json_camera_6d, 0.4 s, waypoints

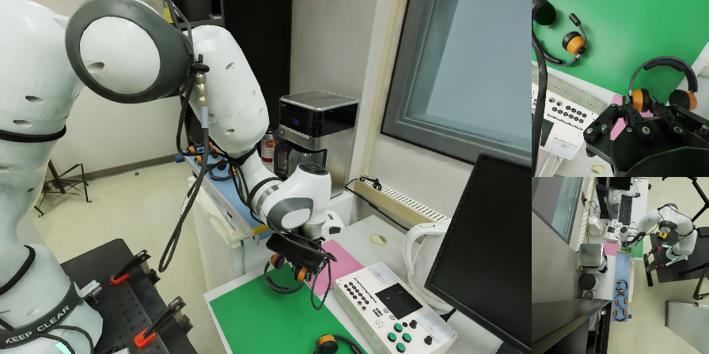R 105 277 745, 1 87 50, -81 -28 51, 35. Camera 697, -1 -87 -50
{"arm": {"position": [0.105, 0.277, 0.745], "rotation": [-0.580, 0.408, -0.705, -0.815, -0.282, 0.507], "gripper": 0.035}}

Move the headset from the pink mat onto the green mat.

{"arm": {"position": [0.108, 0.280, 0.748], "rotation": [-0.580, 0.408, -0.705, -0.814, -0.282, 0.507], "gripper": 0.000}}
